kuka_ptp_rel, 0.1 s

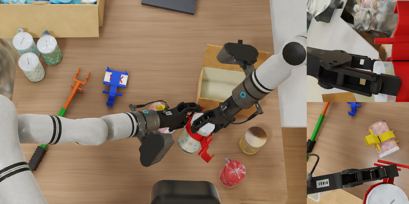R joints 61 76 -113 -68 109 95 25, 304 -78 265, -25 49 -83, 17 -82 -54, 62. L joints -70 -67 172 108 29 -11 -39, 350 -47 227, 31 -75 -59, -44 44 -79, 41. Camera -6 51 1324, 34 0 -94, 1 -100 0

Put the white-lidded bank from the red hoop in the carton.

R: PTP_REL {A1 0.43, A2 0.32, A3 -0.12, A4 0.93, A5 -0.14, A6 0.10, A7 -0.40}
R: GRIP(62.0)
L: PTP_REL {A1 0.06, A2 0.00, A3 -0.10, A4 -0.04, A5 0.02, A6 0.12, A7 0.01}
L: GRIP(0.0)
